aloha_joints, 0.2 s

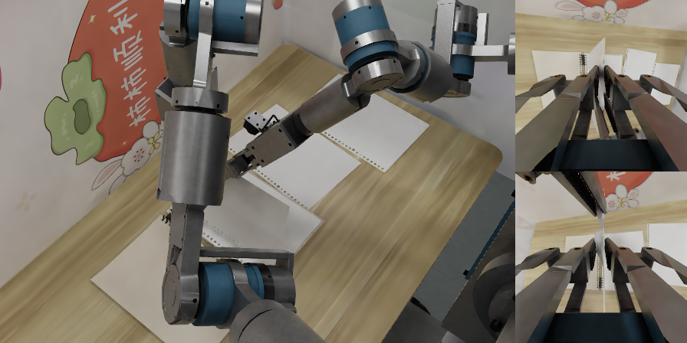R joints 162 -107 -136 -80 23 109 63, 489 58 211, 57 16 -81, 0 -98 -19, 14. L joints -145 -108 132 -78 -27 112 -57, 551 60 232, 20 -18 -96, -1 -98 18, 8. Camera 93 473 953, 38 -48 -79, -79 -62 0
[-2.533, -1.883, 2.308, -1.368, -0.469, 1.954, -1.001, 0.09, 2.823, -1.870, -2.372, -1.397, 0.397, 1.904, 1.092, 0.15]

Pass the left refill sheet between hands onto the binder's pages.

[-2.530, -1.884, 2.306, -1.372, -0.466, 1.959, -0.998, 0.28, 2.823, -1.871, -2.372, -1.395, 0.393, 1.906, 1.095, 0.00]
